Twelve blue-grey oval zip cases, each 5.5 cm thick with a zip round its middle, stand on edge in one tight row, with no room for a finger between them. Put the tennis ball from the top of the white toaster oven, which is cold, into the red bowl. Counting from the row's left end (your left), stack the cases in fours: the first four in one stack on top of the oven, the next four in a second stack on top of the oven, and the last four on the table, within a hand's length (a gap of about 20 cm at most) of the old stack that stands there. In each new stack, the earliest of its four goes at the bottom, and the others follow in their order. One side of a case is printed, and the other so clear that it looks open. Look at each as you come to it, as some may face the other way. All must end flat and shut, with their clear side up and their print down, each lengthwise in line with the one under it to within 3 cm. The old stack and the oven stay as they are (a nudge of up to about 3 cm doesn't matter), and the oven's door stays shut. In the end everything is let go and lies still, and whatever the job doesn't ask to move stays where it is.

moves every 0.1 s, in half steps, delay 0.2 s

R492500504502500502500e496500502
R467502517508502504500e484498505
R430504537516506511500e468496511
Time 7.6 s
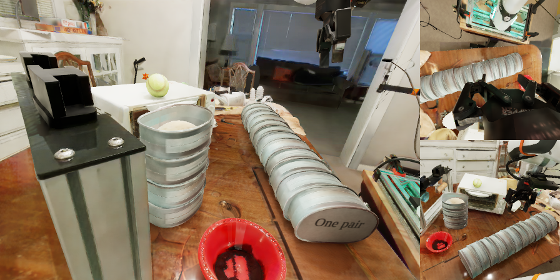C525 R577506386517595475477479405088e663417337

R385504559525510517500e445496516
R343502576533514523500e421496525
R306500586537516530500e401498530
R278496591539516534500e386504535
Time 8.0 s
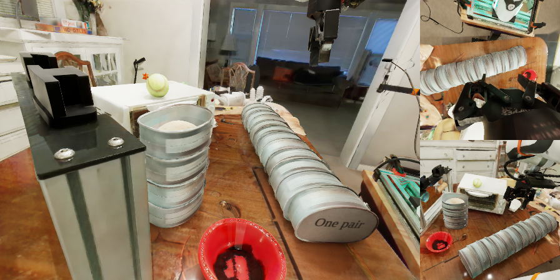C525 R565507392508598484475486404088e658417339

R260494588538516540500e374510539
R250488582536516544500e370516541
R249484570532514545500e370524541
R257480558528514547500e376530541
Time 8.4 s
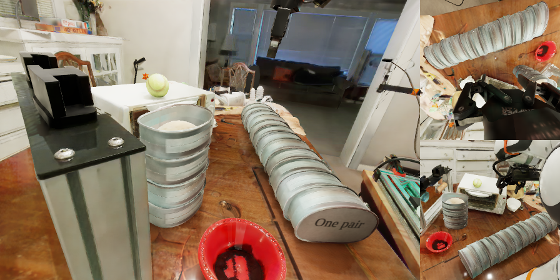C525 R533506403486599503469498405088e645418343

R272478547524512547500e384534539
R296476536518510545500e396536536
R325476523514508541500e411534530
R359478514511506534500e427530525
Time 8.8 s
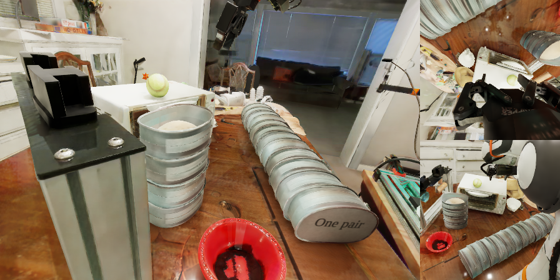C525 R500504408463591516463502407088e630421347

R400482510507504524500e447524518
R438486507505504514500e468516511
R464486509504502508500
R478486507
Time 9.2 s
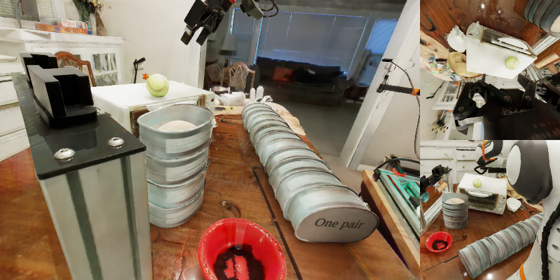C525 R484503409451585520462499408088e622424350

R484488505
R486490505
R488494506
R490496504
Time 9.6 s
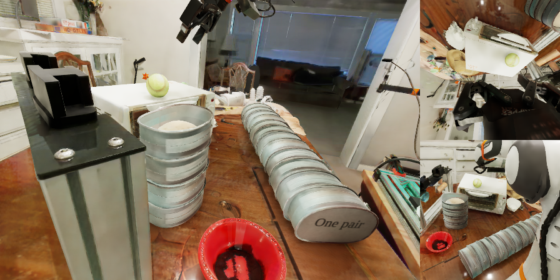C525 R483502409450584520461499408088e621425350

R492498504
R494500502
hold
hold
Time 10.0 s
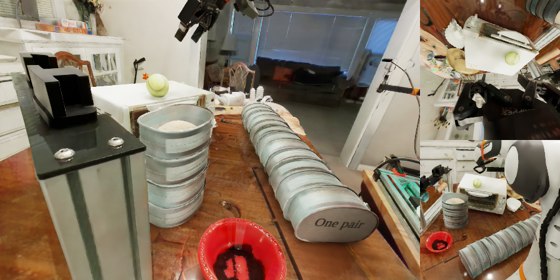C525 R481501410449583521461500408088e620425350

hold
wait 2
R491518480498498496500
R478536459498494494500
R468550445496490492500
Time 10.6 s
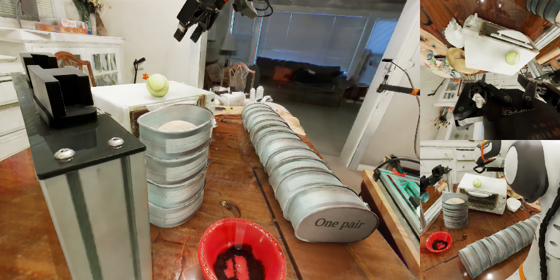C525 R481501410449583521461500408088e619425351

R461560436496490492500
R457564436496488492500
R458560442498490492500
R455568464498492494500
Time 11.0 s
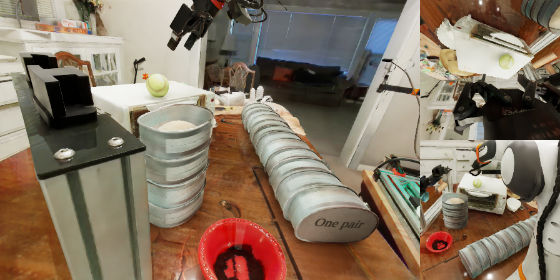C525 R476509401451585517466500406088e615427351

R453574484
R452574498
R450576510
R447578512
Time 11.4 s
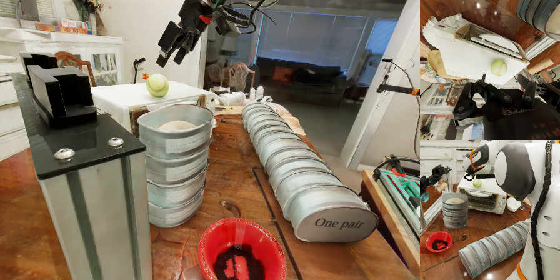C525 R471519396453587515469499405088e609432352

R454564510
R462550508
R472528505502500500460
R482510503502500500460
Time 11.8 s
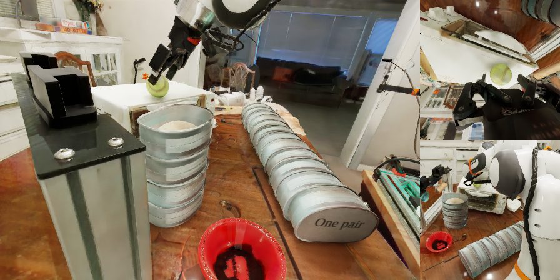C525 R465530398453587515469499405088e602437355

R490498500502500500460
R494494500502500500460
R498496498502500500460
R500498498502500500460
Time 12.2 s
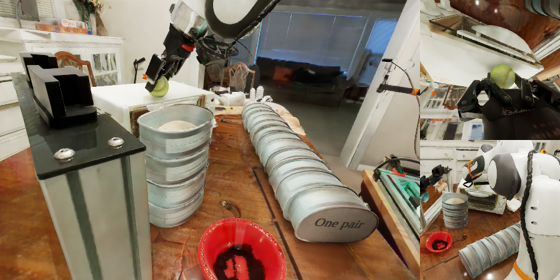C525 R463532398453587515469499405064e599440355

R500498500500500500460
R500498502500500500460
hold
hold
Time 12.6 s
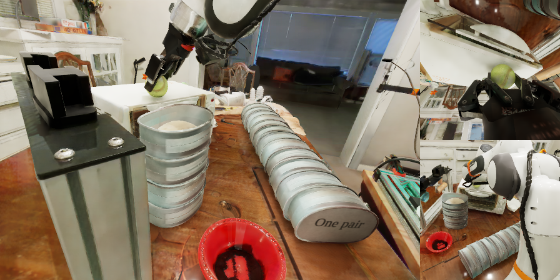C525 R463532398453587515469500405063e599440355

hold
hold
R502460496
R504422494
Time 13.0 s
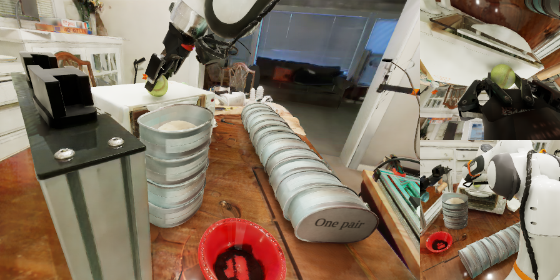C525 R463532398453587515469500405063e599440355

R515390479
R532372461
R536402461
R535442469498500494490
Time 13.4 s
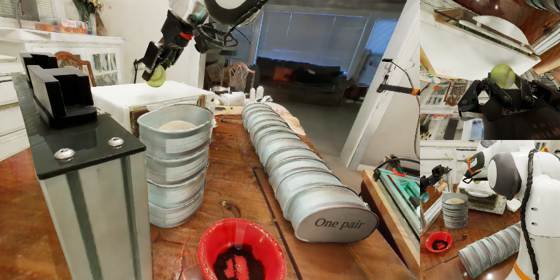C525 R461520398451585516469500405063e602438354

R533482483498500494490
R528508493498502494490
R528514497498502494490
R524510495498502494490
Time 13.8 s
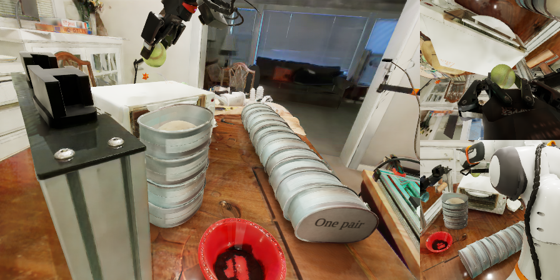C525 R462512394451586516470500405063e605434352

R520504495
R516496495
R512492496
R508494496
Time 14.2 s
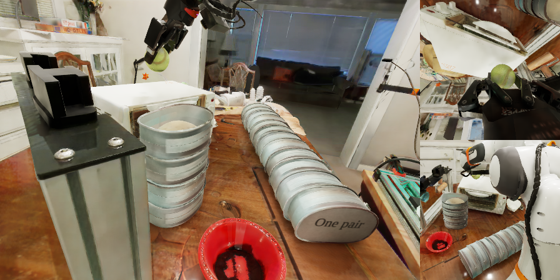C525 R465514394453587515469500405063e606433352

R504496498
hold
R498504502
R496504502
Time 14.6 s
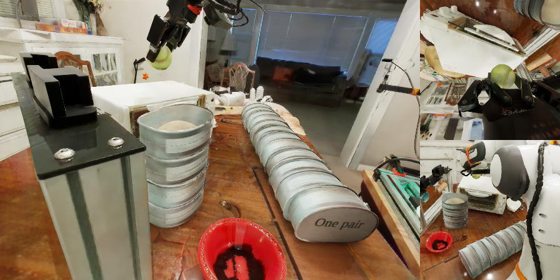C525 R466512394453587515469500405063e607432351

R496502502
R494502502
R494502502
R494502502
R494502502
R494502502
R499502478498496498490e500498494
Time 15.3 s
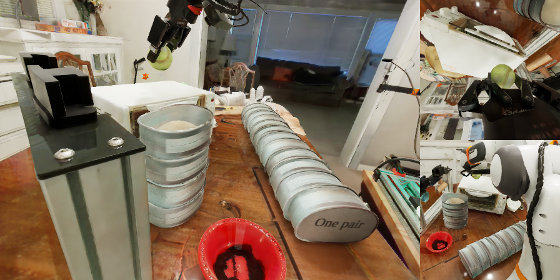C525 R466513393453587515469500405063e607432350

R514502410496486488490e513488477
R541502320495474476490e532472451
R587496227494460462490e561454428
R583486277495466470490e561456438
R632480251495460464490e587446436
R683480247498456458490e608444442
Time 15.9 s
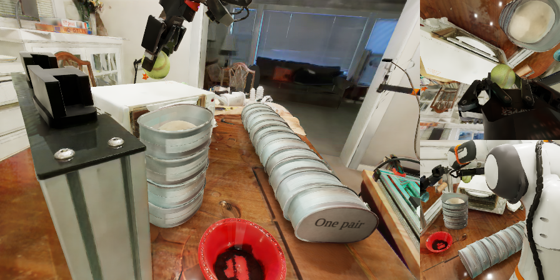C525 R471515362465593506484501401063e610429344

R658488314497466466490e592454460
R686486305497460464490e604456464
R703486324500460462490e607460476
R661490377499468470490e585470487
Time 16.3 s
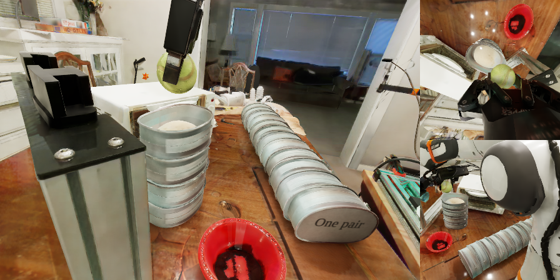C525 R491512329482598502502502400063e621424336

R653488388497470474490e580474493
R617490429497476482490e564482501
R582496459494484488490e546488504
R549496476494488494490
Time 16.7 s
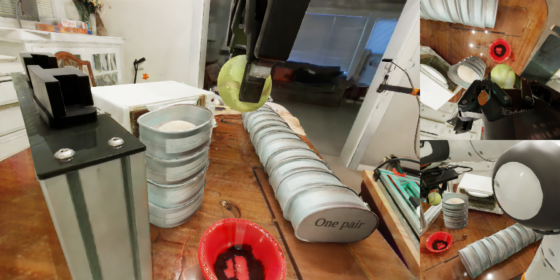C525 R514511310497600502516503401063e630420333

R529498487494492496490
R518498491494492498490
R516498489492492498490
R514496489492492498490
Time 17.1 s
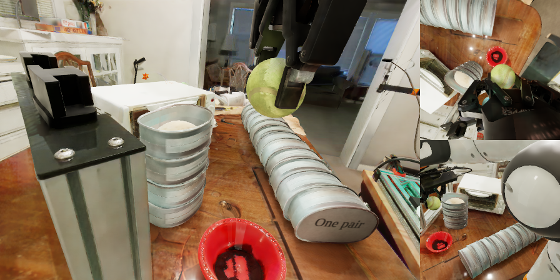C525 R518511308499600503518503402063e634419333

R512496491494494498490
R508494494
R506496498
hold
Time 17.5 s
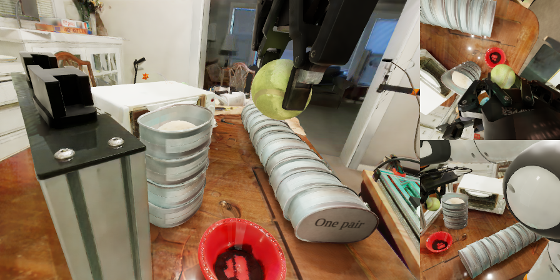C525 R519511307500600500521500402063e634419333

hold
hold
hold
hold
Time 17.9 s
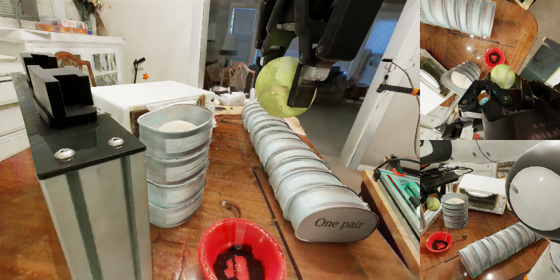C525 R520511307501600500522500402063e635419333

hold
R496530500
R496560498
R494576498
R488594496
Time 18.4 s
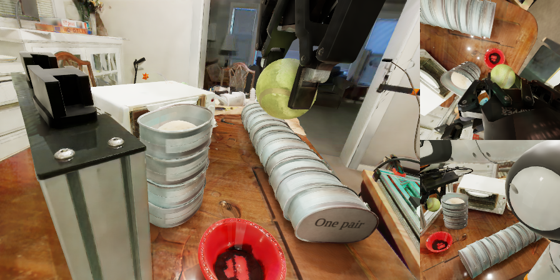C525 R521512307502600500522500402063e634419333

R484602495
R482594495
R482596495
R482598495500502506490
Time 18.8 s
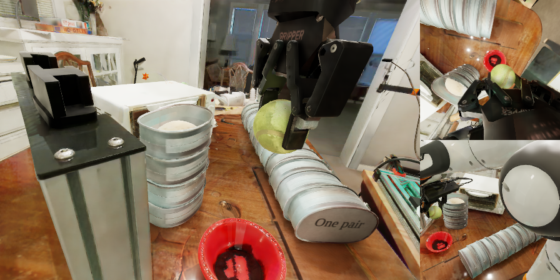C525 R522525307503600500522500402063e631420332

R482590495500502506490
R484594495
R484596495
R484590495
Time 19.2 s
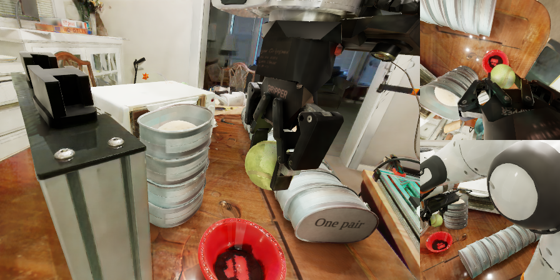C525 R522538307503600500522500402063e626422331

R484594495
R482598495
R482590495
R482596495
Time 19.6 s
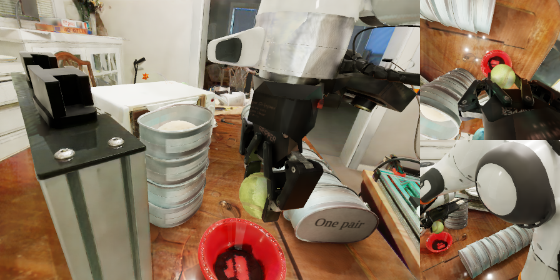C525 R522551307502600500522499402063e620424330

R482598493
R482592493
R484596495
R484600495
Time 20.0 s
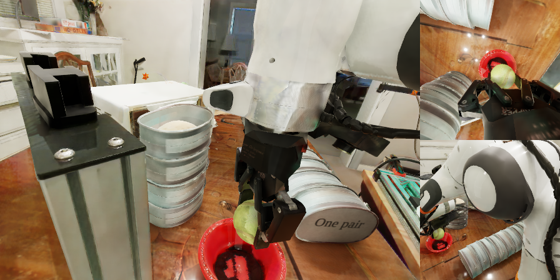C525 R522564307502600500522499402063e613428328

R484592495
R484578495
R484560495
R482536495500502506517
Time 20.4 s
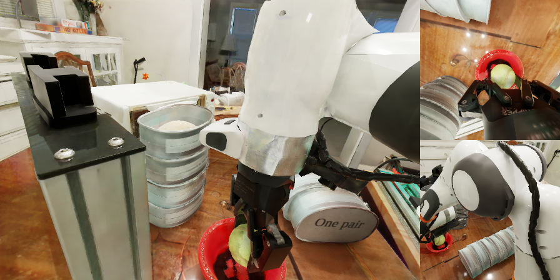C525 R522577307503600500522499402063e606432327

R480520495500502506517
R478510495500502506517
R480506495500502506510
R480508493
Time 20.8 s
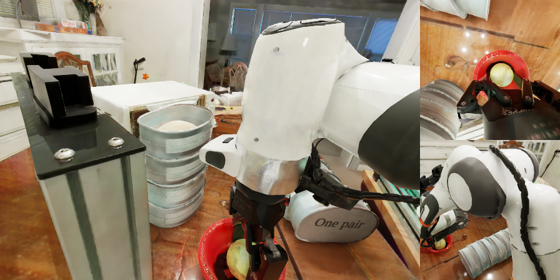C525 R522580307502600500522499402078e603434326

R482508493
R486508495
R490508496
R494508498
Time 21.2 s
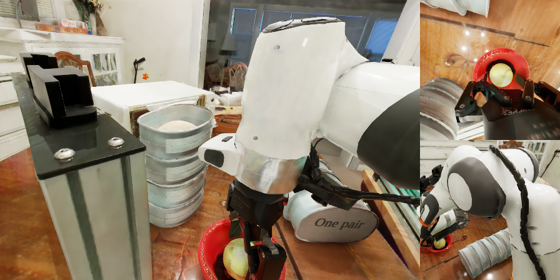C525 R520580307500600499522499402080e603435326

R496504500
hold
hold
R500454502
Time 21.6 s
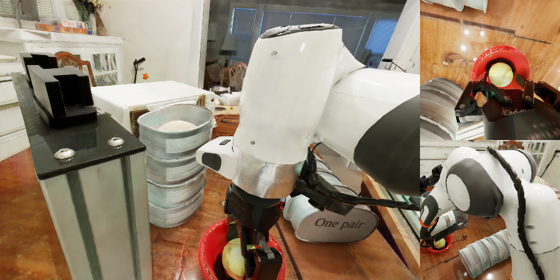C525 R520582306500600499521499402080e602435326

R502412502
R504372502502500498509
R514342505502500496509
R520372505502500496507
